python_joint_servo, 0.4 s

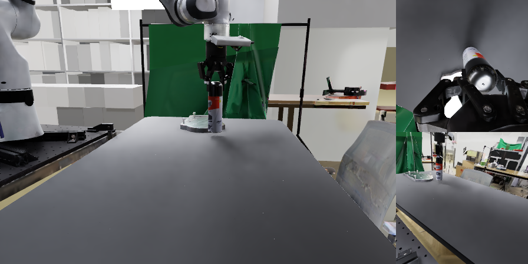R joints 4 29 28 -105 -17 129 -88, 558 319 181, 0 0 -100, -79 -62 0, 51. Camera 689 -676 272, -19 95 -25, 98 19 0
arm.servo_j([0.075, 0.508, 0.491, -1.830, -0.305, 2.257, -1.533])
arm.gripper.move(0.051)

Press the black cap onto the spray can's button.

arm.servo_j([0.012, 0.286, 0.601, -1.972, -0.191, 2.195, -1.666])
arm.gripper.move(0.011)
